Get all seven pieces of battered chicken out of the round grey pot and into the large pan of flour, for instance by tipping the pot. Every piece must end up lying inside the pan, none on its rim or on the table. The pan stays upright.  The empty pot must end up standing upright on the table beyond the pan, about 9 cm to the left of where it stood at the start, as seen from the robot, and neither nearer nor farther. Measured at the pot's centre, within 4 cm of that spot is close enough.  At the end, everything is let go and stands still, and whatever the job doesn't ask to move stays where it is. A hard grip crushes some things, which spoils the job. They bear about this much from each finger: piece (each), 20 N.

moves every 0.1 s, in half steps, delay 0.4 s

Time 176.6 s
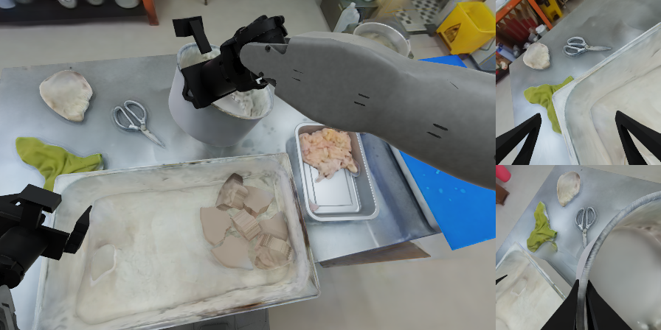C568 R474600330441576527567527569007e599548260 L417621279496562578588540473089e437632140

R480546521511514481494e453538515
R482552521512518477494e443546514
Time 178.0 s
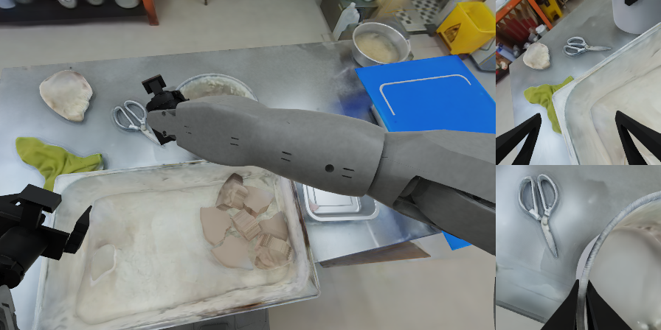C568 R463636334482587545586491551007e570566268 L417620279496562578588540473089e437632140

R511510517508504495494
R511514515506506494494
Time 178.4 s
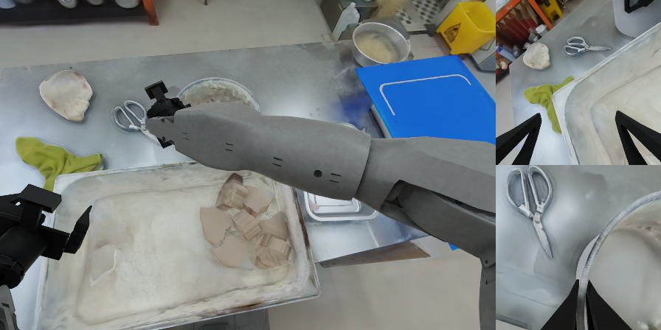C568 R463640334485588546586489549007e568569268 L417620279496562578588540473089e437632140

R511508511504502496494e498516494
R513506511504502496494e500514494
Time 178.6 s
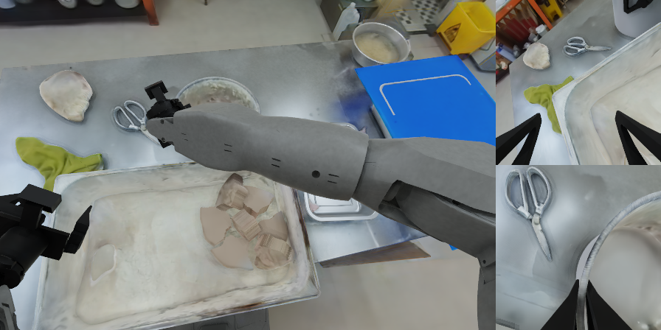C568 R463640335486587547587488549007e568569268 L417620279496562578588540473089e437632140

R512508507504504496494
R513506509504504496494
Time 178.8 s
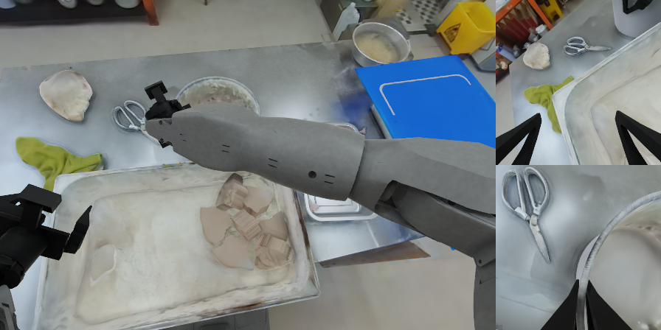C568 R463641335487587548587487548007e567570268 L417620279496562578588540473089e437632140

R515504511504504494494
R511502509
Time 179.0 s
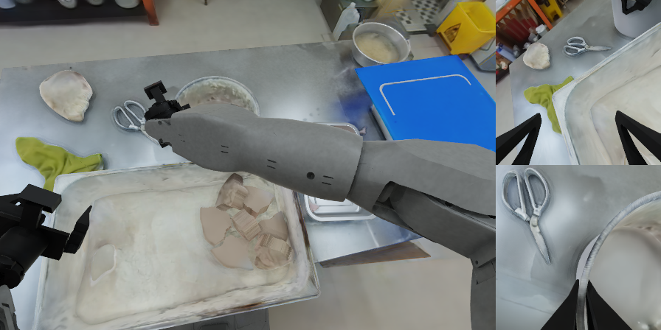C568 R462641336487586548587486548007e567570267 L417620279496562578588540473089e437632140

R508502507
R504500504
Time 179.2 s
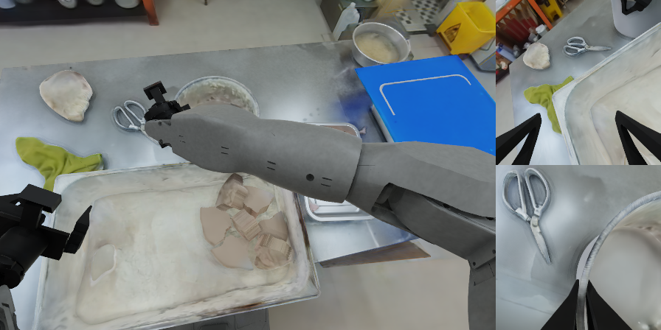C568 R462641336487586549587486548007e567571267 L417620279496562578588540473089e437632140

hold
hold
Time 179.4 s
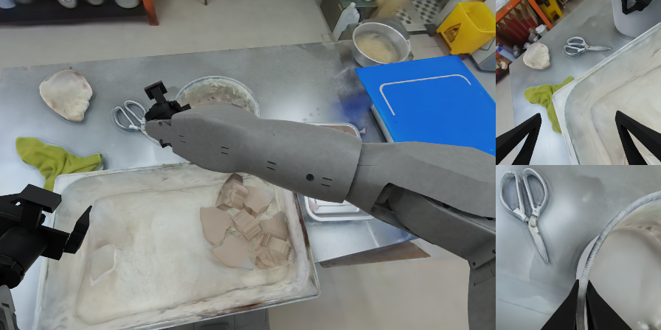C568 R463642336488586549587485547007e567571267 L417620279496562578588540473089e437632140

R500500500500500500539
R500500500500500500539
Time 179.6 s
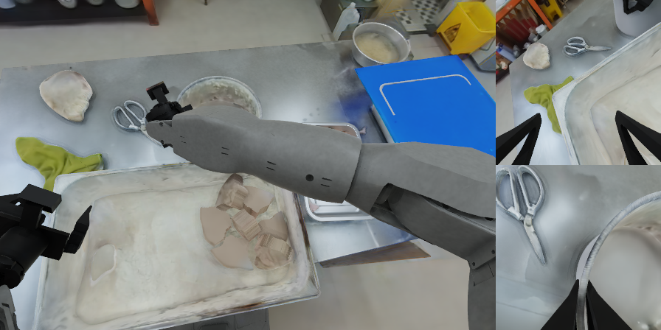C568 R464642336489586550587484547007e567571267 L417620279496562578588540473089e437632140

R500500500500500500530
R500500500500500500509
hold
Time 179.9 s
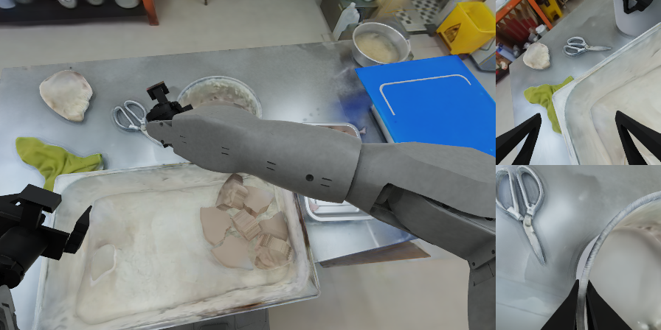C568 R464642336489586550587484546011e567571267 L417620279496562578588540473089e437632140

hold
hold
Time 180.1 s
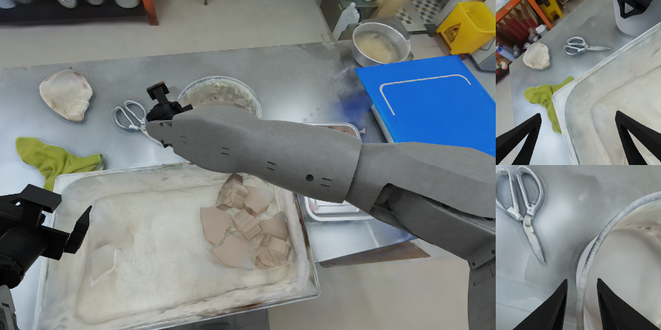C568 R464642336489586550587484546040e567571267 L417620279496562578588540473089e437632140

R501466490500498504500
R503432482501494508500
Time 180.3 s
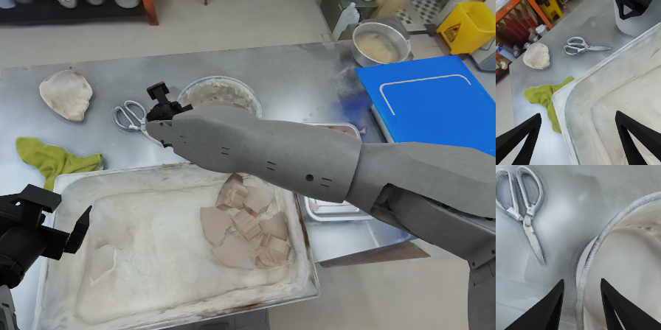C568 R464642337489586550587484546044e567571267 L417620279496562578588540473089e437632140

R506414478503492514500
R511408485507492517500
R513412483507490521500
R510416479506488523500
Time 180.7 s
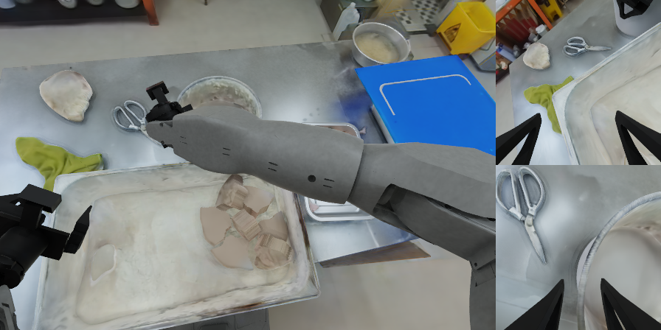C568 R464640335487586550587485547044e568571267 L417620279496562578588540473089e437632140

R511452489503494512500
R508484499
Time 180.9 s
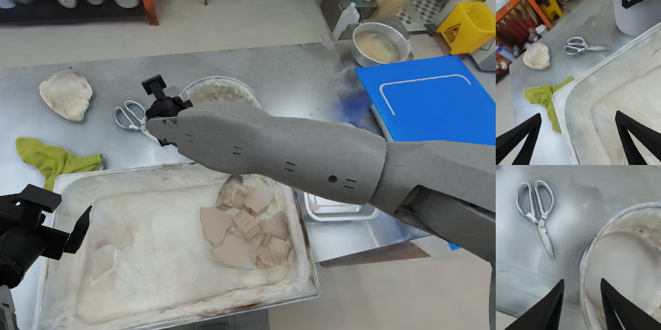C568 R464631333482584551586489549044e574568266 L417620279496562578588540473089e437632140

hold
R496498496
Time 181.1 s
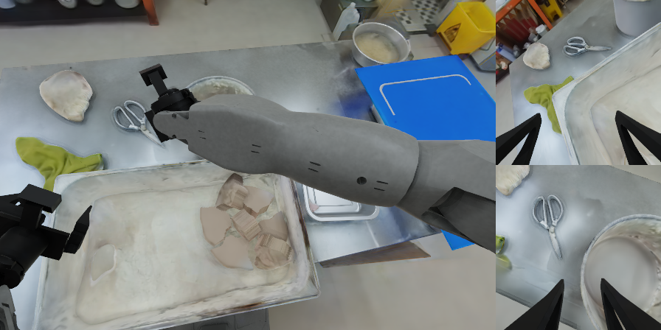C568 R464622331473581551585495553044e579565265 L417620279496562578588540473089e437632140

R496498498
hold
